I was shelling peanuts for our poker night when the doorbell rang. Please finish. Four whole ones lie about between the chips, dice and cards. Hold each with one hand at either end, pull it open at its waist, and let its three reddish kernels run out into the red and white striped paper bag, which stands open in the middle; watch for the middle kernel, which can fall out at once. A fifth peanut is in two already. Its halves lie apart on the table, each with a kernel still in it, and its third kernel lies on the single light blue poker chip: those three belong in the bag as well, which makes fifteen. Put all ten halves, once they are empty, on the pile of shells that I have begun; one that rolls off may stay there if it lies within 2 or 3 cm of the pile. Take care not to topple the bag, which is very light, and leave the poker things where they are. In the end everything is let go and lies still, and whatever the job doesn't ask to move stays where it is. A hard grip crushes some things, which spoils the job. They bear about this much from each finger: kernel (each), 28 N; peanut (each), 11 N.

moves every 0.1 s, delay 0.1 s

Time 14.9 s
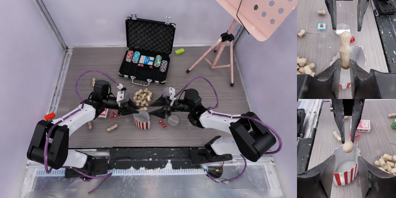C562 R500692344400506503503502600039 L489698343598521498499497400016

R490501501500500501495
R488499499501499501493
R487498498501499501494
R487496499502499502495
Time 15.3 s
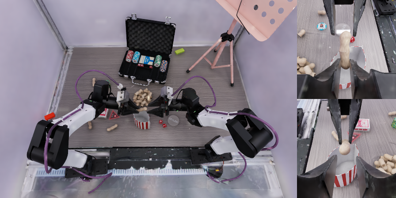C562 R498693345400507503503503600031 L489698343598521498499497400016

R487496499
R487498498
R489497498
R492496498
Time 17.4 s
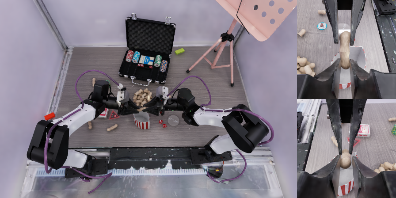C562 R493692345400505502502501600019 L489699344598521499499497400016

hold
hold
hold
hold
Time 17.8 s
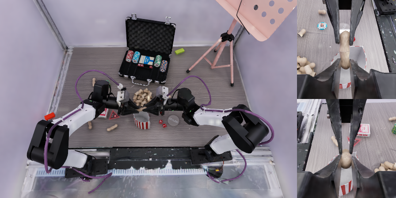C562 R493692345400505503503501600018 L489699344598521499499497400016

R502500499 L500500499
R504498499 L499500499
R507495499 L497500499
R510492500 L496500499
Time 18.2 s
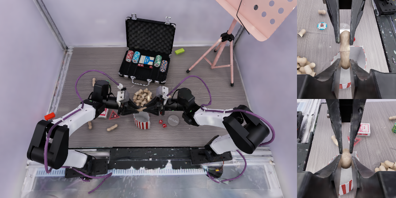C562 R494692345400506503503502600018 L489698343598521498499497400016

R512490501 L494501500
R513490501 L492502501
R508496499501499493500 L494503499494498505500
R503503497500498486500 L498503496488497510500
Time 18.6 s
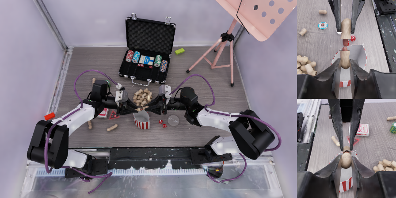C562 R497689345400506504504502600018 L488699344598521499499496400016

R499507496500498479500 L500503495483496514500
R497513496500499475500 L499508494479494517500
R498523494499499471500 L499513490476493519500
R501529495498500469500 L498516489474492520500
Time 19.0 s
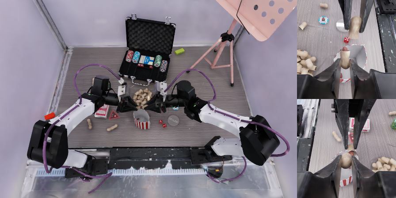C562 R494687344403523502502500600018 L488696346595532500505486401016

R503530497498501469500 L497514489458484518500
R504532500498501468500 L497512490443476515500
R504533501498501468500 L496511490431467513500
R504531501499500468500 L497509490425462512500
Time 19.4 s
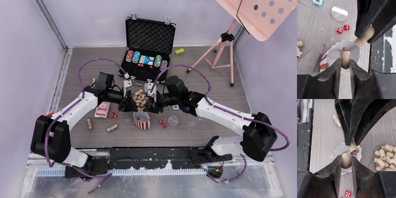C562 R493691343412548502502501600018 L488698345589545499524450417016

R504528501499500469500 L498505491423458511500
R505526501500500470500 L499501493424456511500
R505523501500500470500 L498500495424453511500
R506519501500500470500 L499500496425452511500
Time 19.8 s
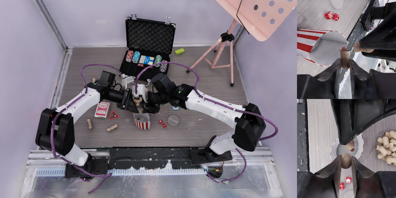C562 R492695343428570501503501600018 L488699343585553498552417480016

R505516501499500470500 L499500497426450510500
R506515501499499470500 L500501498426449510500
R509515500499499477500 L499504497426447510500
R511514499499499484500 L498506495426446511500
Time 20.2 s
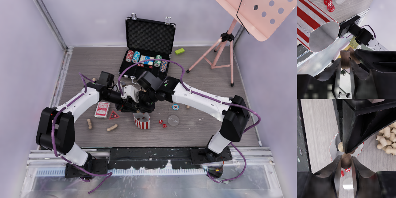C562 R490697343447585501503501600018 L489698345580560499550434556016

R512513499499499490500 L497506494427445510500
R506509500500499495500 L497502495430443510500
R501506502500499497500 L497502495449457508500
R499505503 L497504495466472506500
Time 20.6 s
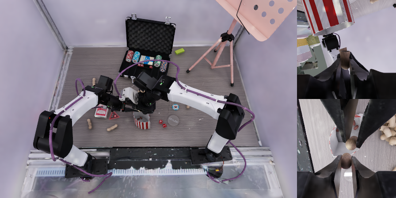C562 R493699342453589500504502600018 L488698347576566499514486598016

R499499505501502506500 L498506494497500502500
R500493508501506513500 L498508492521522500500
R504488518502510520500 L499508491541537497500
R506480527502512525500 L500506492552546495500
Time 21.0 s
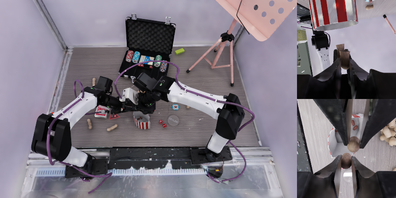C562 R495700343451587502505501600018 L488699346575566498520480596016

R501475538503513529500 L500501493560550493500
R496478541504512531500 L500497495565552491500
R491485541504511530500 L500497496568553490500
R489489541505511530500 L501498497569553490500
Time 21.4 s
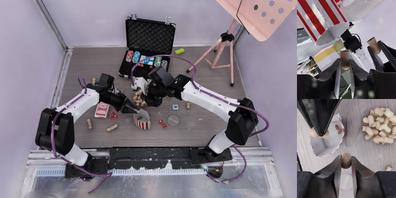C562 R499697355435575513520500598018 L488699344578563499554435554016

R485488543507510531500 L501500497570552490500
R482487544509510532500 L501500498571551490500
R479488544511510532500 L503499497572550490500
R477490544512510532500 L504496498573550490500
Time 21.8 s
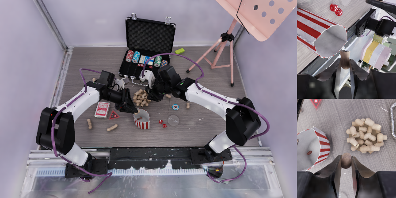C562 R497699367423559526532501595018 L487700344581558499557420481016

R475497542512511532500 L505493498575548489500
R476505540512511531500 L504492498576548488500
R478509536513512531500 L504493496577546488500
R480507534516513531500 L504496496576545489500
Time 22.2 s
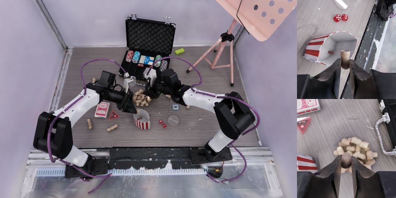C562 R492707377416540537541503591018 L486700344586552500529453417016

R484504529515511525500 L500497494555532498500
R489500525513508520500 L498495495536519504500
R491490518511504515500 L496495495519508508500
R494490511509502512500 L490499492509501511500
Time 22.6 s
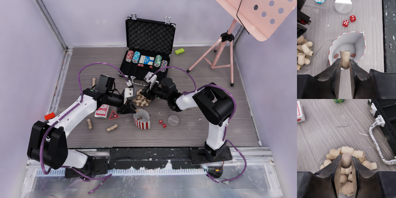C562 R488715384415525546548502588018 L486699343586551502505494400016

R497495507506502509500 L487500492504497512500
R499499505505501508500 L486498492502496512500
R500502503503501506500 L488496493502496510500
R501501502503501506500 L490496493501497509500
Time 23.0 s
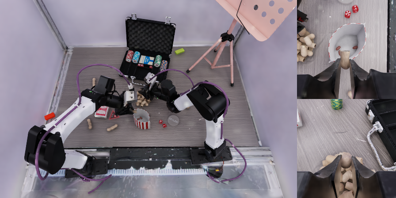C562 R487717385414520547548501588018 L483699342580559505509498400016

R502500501502501505500 L491497493500496510500
R502501501502501505500 L491497493499495511500
R503503500502501504500 L491496493499494512500
R503503500501501504500 L491496493499494511500
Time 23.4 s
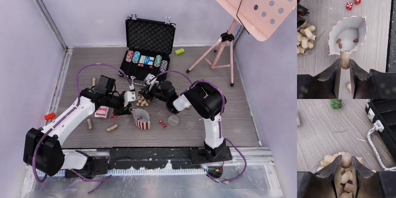C562 R487719386414519547548500588018 L481699342574566508512499401016

R503500499501501504500 L493497494499495509500
R503497499501501504500 L494498494499496505500
R503495499501501504500 L496498495499497503500
R503496499501501504500 L498497495
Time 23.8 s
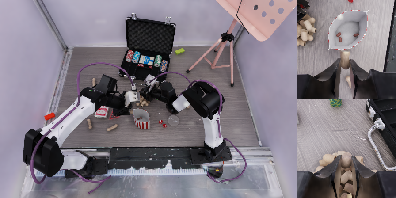C562 R486720386414519547548500588018 L479699341570571509515499401016

R504496499501501504500 L498497495
R504497498501501504500 L499496495
R503497499501501503500 L500496496
R502497500 L500498497
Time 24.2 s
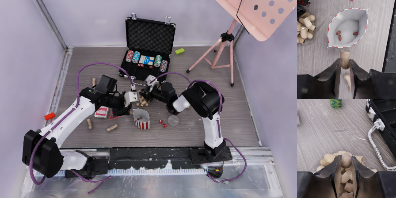C562 R487720385414517548548501587018 L479698340569572510516499401016

R501497502
R501498501
hold
R501502500
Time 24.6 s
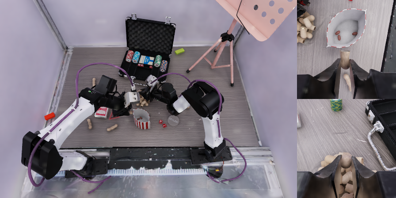C562 R487719385414515548549501587018 L479698340569572511516499401016

R501502501
hold
R500502500499500499512
R500503500499500499512
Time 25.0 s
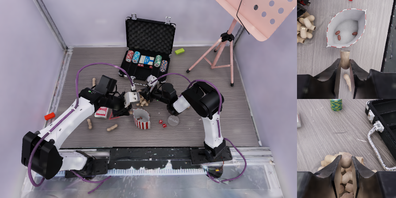C562 R487719385414515548549501587019 L479698340569572511516499401016

R500500500499500499510
R500497500
R500488500
R500477500
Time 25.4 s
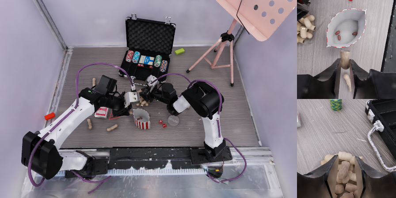C562 R487720385414516548549501587029 L479698340569572511516499401016

R510474501497500494509 L504491501500497499500
R519470502495500490509 L508482502500494498500
R532473502494499486507 L521479509501492498500
R541482501492499483500 L532478517502490497500
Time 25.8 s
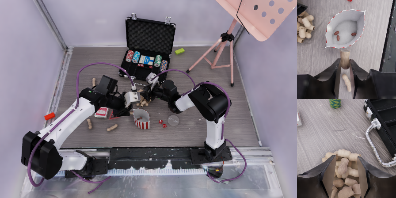C562 R492714386416524549551502586038 L481697340569572511519497402016

R537490497492497484500 L534482520502490497500
R538496492491495484500 L535495530502489497500
R538496490491494484500 L533505537502489497500
R539494490491494485500 L533508541503489496500
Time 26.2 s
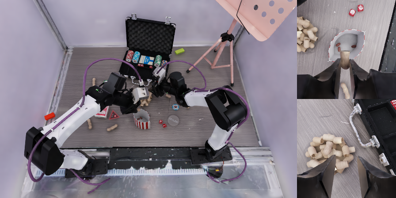C562 R505713387422540548553502584038 L490695344568572515525497403016

R541493491492494486500 L530509545504489495500
R541495491492493486500 L527509549506489494500
R539499489492493486500 L525508550506490494500
R534507488492493486500 L520510552507490494500
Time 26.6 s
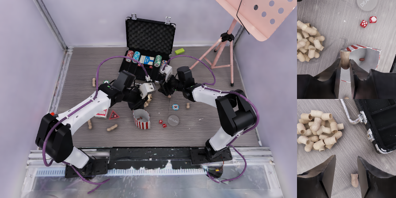C562 R519714388429555545554501584038 L497702353567571520533495406016

R527512487492492486500 L514511555507490494500
R522514488492492488500 L509510554507490494500
R514513491492493487500 L503511556507490495500
R508516493492494487500 L499511557507490495500
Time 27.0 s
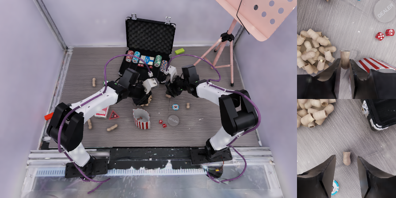C562 R527719386436566538552501585038 L500709364567570525540495408016

R505517494491496486500 L497511555507491495500
R504511495494497490500 L495512548507491495500
R501504494496496493500 L495511541507492495500
R498498494499496497500 L496508534507493495500
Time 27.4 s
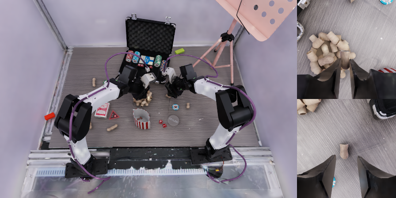C562 R530725385443575533552502585038 L497715375566568532547496412016

R496496496499496498500 L497508529506494496500
R495495497500496499500 L496509524505495496500
R494494498500496499500 L497510518504494497500
R495495498500497500500 L497511514503494497500
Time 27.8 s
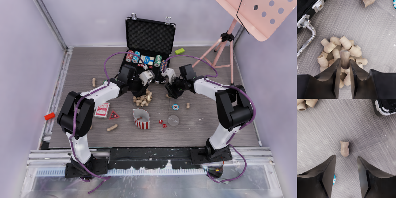C562 R530724385444576532551501586038 L497717381566565537550498413016

R497497498 L498513510503494498500
R499499498 L497514509502494498500
L497515508502494499500
L497514508502494498500
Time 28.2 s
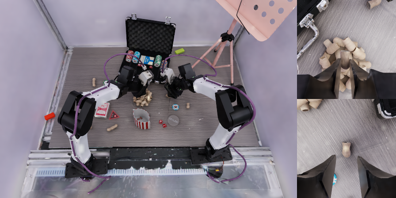C562 R529724384444577531550501587038 L497720382566564540553498415016

R499498500 L498510508502495499500
R499498500 L498507508502496499500
R499498500 L498505508502497499500
R499498500 L498504507502497499500
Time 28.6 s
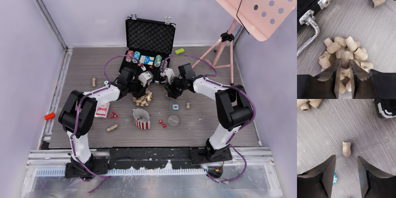C562 R529724384444577531550501587038 L496721382565564541555498417016

R499498500 L498505507502497499500
R499498500 L498505506
R499498500 L497505505
L498504503
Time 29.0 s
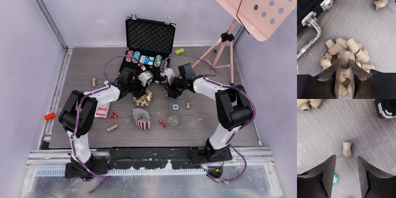C562 R529724384444577531549502587038 L496722383565563543556499417016

L499501502
hold
hold
hold
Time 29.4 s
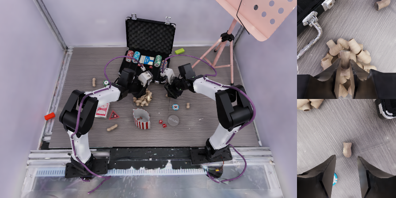C562 R529724384443577530549502587038 L497722384565562544557499418016

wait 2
R500502501501500500495
R499505502501500500495
R499508502501500500493
R499511502501500500493
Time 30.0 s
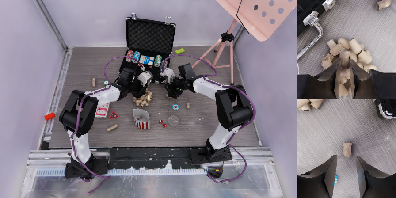C562 R529724384443576531549501587033 L496722384565562544557499418016

R499514501500500500494
R499518499
R500522498
R500526496
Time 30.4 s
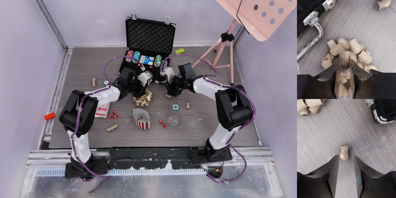C562 R528723386442574533549499587028 L496722384565562544557499418016

R500528495497500499500
R500528495
R500527495
R499525496
